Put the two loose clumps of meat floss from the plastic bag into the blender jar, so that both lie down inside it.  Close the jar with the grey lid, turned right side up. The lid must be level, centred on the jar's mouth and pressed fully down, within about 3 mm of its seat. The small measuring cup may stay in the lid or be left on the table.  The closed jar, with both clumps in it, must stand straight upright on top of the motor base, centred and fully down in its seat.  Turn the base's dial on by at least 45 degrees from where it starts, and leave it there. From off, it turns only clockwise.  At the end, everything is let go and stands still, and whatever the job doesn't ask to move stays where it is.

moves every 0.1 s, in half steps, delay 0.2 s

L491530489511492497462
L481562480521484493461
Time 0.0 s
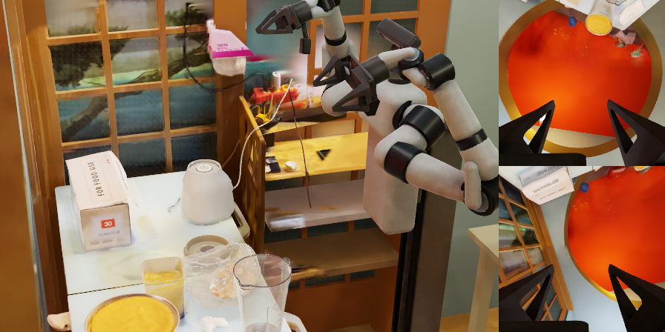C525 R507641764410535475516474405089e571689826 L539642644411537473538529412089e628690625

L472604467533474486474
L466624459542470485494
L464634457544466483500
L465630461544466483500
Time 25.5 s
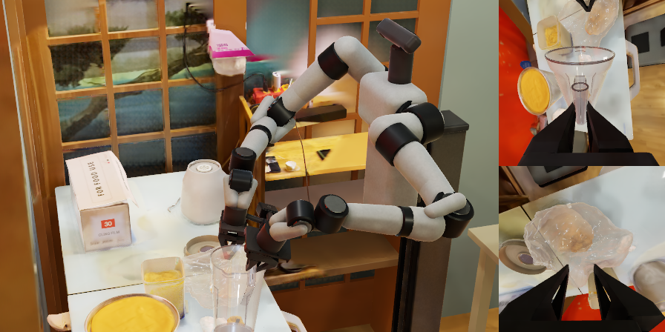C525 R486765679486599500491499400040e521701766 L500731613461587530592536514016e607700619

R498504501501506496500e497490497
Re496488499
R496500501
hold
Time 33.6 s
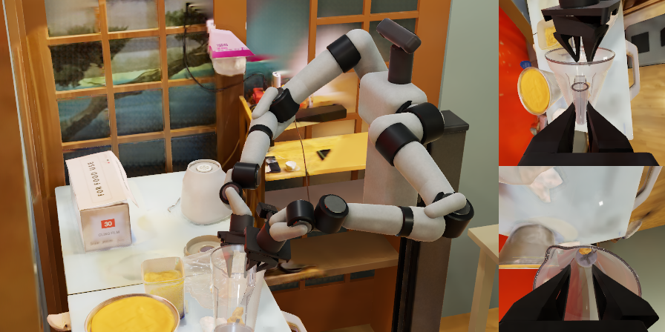C525 R493749632491570429598494482034e521684742 L500731613461587530592536514016e607700619

R501462573
R495460592 Le502476492
R498466613502512501500e490454618 Le503472490
R503472625499520502500
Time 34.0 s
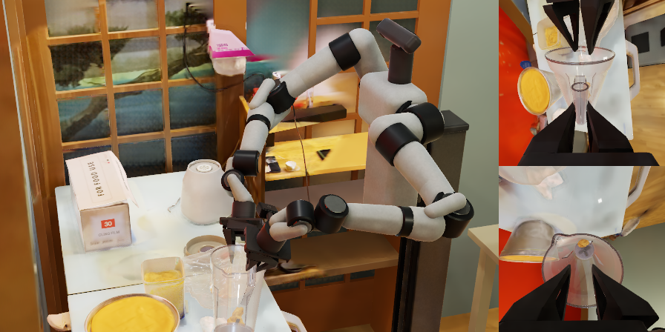C525 R494740641492568427598494483034e519680755 L500731613461587529592536514016e608699619

R508480643498528501500 L494490529512496501490
R507486654498536501500 L487478561522492502490
R510490658498538501500 L479458604536490506490
R514488658498538501500e570472644 L476448622543486508490
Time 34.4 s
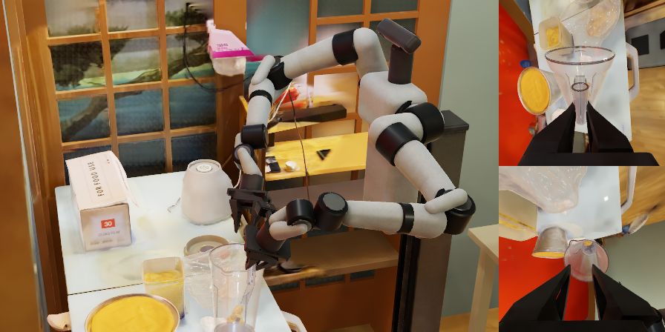C525 R496735662481566427595495470034e520673777 L499730616461586532592535518016e608698619

R511484657496540501500e587468636 L473446627547486511490
R513488655496540501500 L475450628545486510490
R509490660498540501500 L473452627545484508490e484528512
R509484656497538503500 L474450632543486508490e475528514
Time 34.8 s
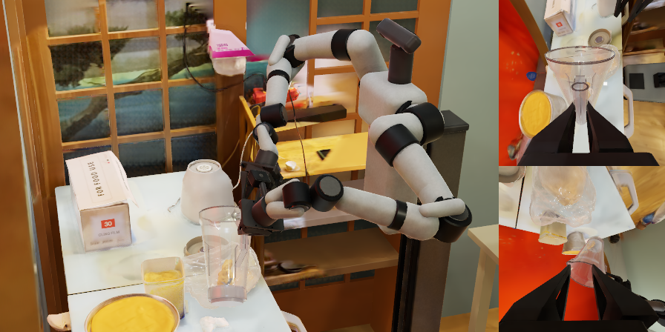C525 R500731691462563432585494448034e534665803 L494720639452572551587532537016e607704621

R500480656495540503500 L474452630539488509490
R501478654496540501500 L476456630537488508490
R498474651495538503500 L478462633533490507490
R494470650495538503500 L479464635531492509490e450532532
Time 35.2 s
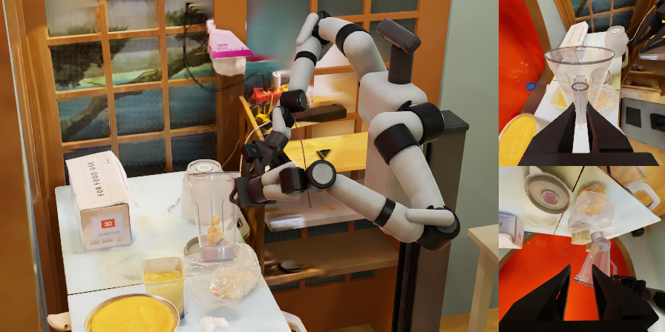C525 R502728722445560442569493428034e558652818 L489712664443552563581523554016e601712626

R489470651495540503500 L479468635527492507490e448514523
R488466648495540503500 L481472636523494506490
R486468648493540502500 L483478634519496505490
R482470653493542502500 L485480637519496505490
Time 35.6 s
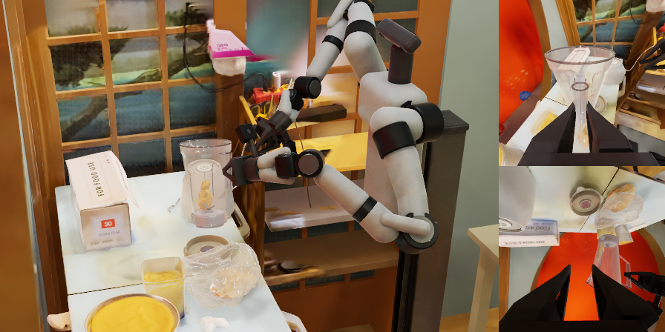C525 R500722750431556455549492413034e582641819 L484708691436537568576513564016e591719633

R484472655493542502500e580492483 L483486634515496504490e434518557
R485470650493540502500e567498483 L482490634513496506490e436510559
R487472613495530503500 L482488634513496506490
R492482575498520501500 L483484636515496506490
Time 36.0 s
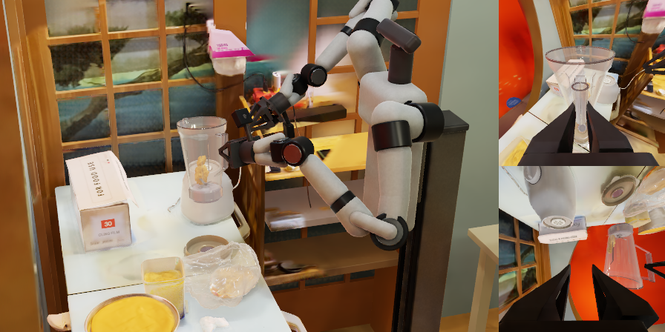C525 R497716784419553476521487403034e598636815 L480707722433528569573507568016e578725647

R499496535496510499500 L486484641515498506490
R501500513 L486486641515498506490
L488486640517496505490
L488484640517496505490
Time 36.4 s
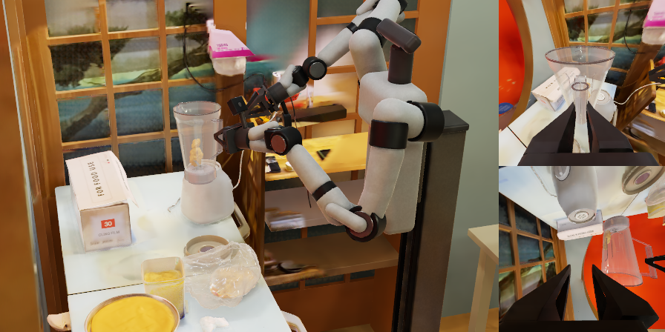C525 R496714793416552482513487402034e603636814 L476707745431523569571504570016e568728661

Re513512504 L497490595513498504490
Re513514504 L501494548510500503490
L501498511e513514522
L503504505e512514516
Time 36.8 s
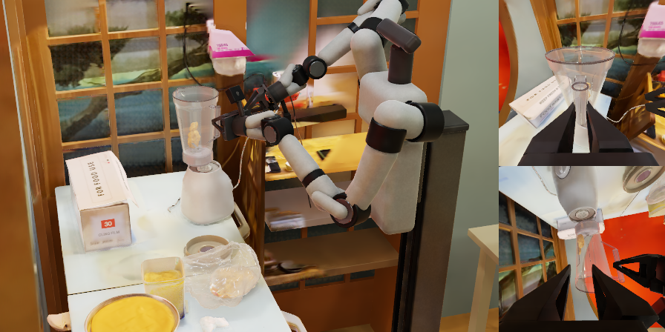C525 R496713793416551482513486402034e604637814 L474707767429516569570501571016e562729677

L510498509
L512494510
L512494510
L510494507
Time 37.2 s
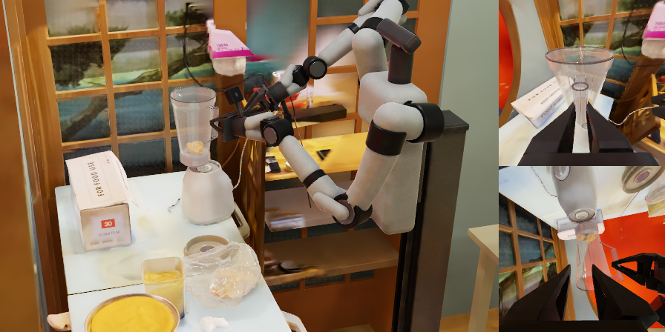C525 R496713793416552482512486402034e604637815 L473708767428516567568501573016e563730680

L509496505
R501502502 L505498504
L503500503
hold
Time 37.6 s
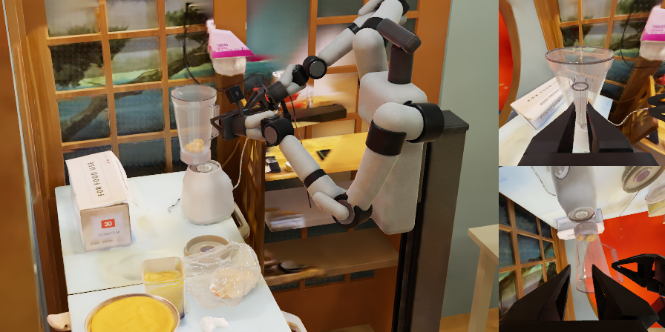C525 R495713793416551482513486402034e604637815 L473707767428515568568500573016e563730680

hold
hold
hold
L507502504
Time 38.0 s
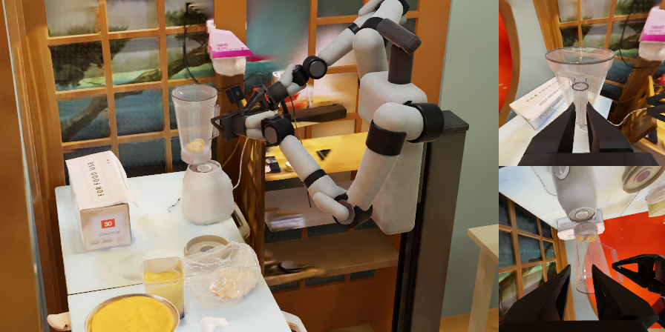C525 R495713793416551482512486402034e605637815 L474707767428515568569500573016e564730680

L514504508498500499490
L526506511
L526506509496498499490e520516518
L521508508e521518522
L513506506
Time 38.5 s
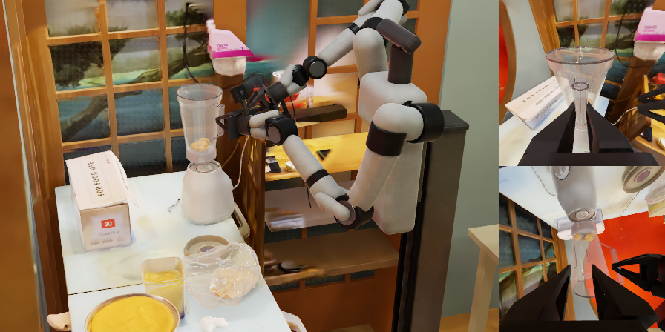C525 R495713793416551482512486402034e605637815 L478707770429515569569501572016e565731681

L507500504
L500494500
L497498497
hold
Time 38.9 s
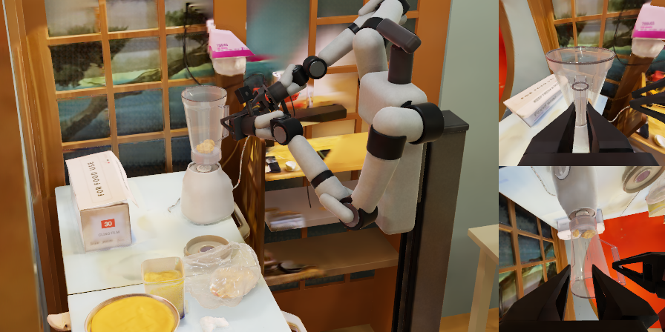C525 R495713793416551482512486402034e605637815 L480709771429516569570500572016e567733682

hold
hold
hold
hold
L501508496498500501490
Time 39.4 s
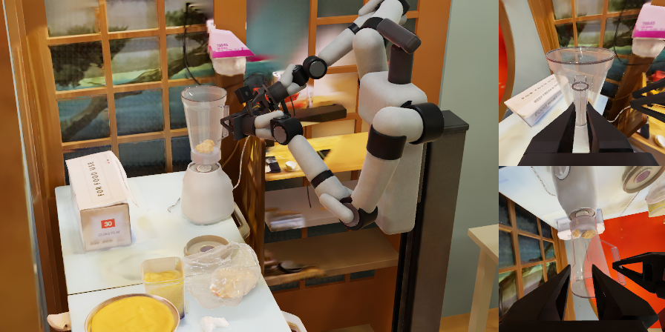C525 R495713793416551482512486402034e605637815 L480708771429516568569500572016e568733682

L504516493
L504524493
L502528499e524516503
L501528502e525516507
L503530503
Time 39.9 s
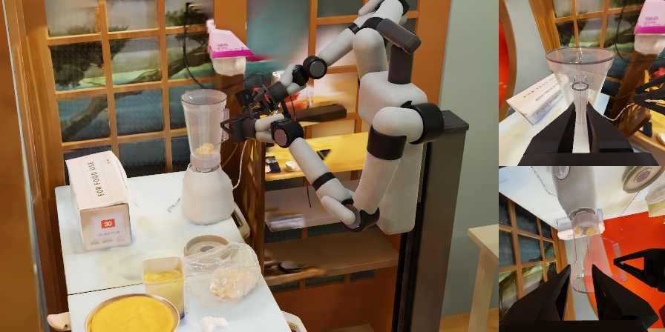C525 R495713793416551482512486402034e605637815 L480711769428516568569502573016e569734681

L502528501
L502528499
L502526499
L502524499
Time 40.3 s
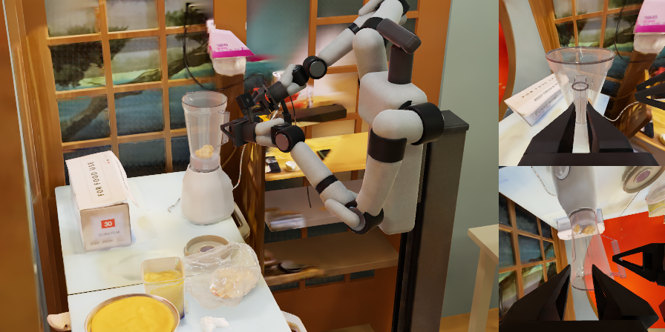C525 R495713793416551482512486402034e605637815 L480713770428514568569501572016e571736682

L502522501
L502522501
L502520501
L502516499
L502512499
L502510501
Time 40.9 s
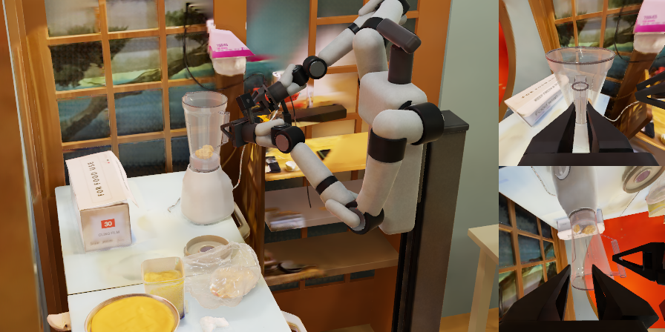C525 R495713793416551482512486402034e605637815 L480713770428514568569502572016e572736682

L502510501
L502506501
L502506501
L500504500
hold
Le507504506
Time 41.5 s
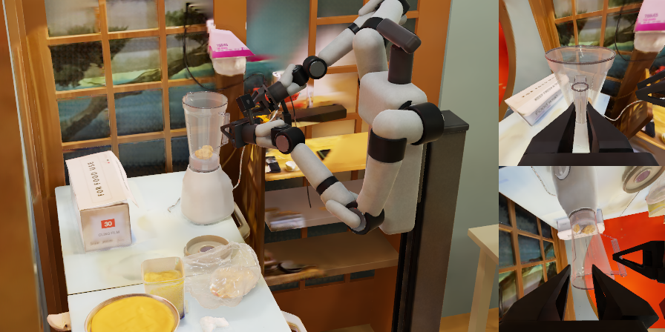C525 R495713793416551482512486402034e605637815 L481715770428515568569502572016e572736682

Le507504506
hold
hold
hold
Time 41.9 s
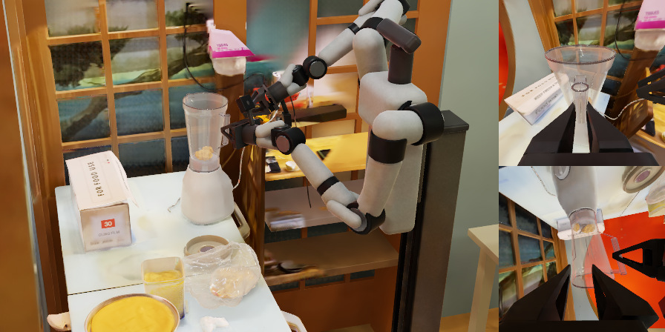C525 R495713793416551482512486402034e605637815 L481715770428515568569502572016e573736683

L500498500501500502522
L500500500501500502522
L500498500501500502519
L498496499
hold
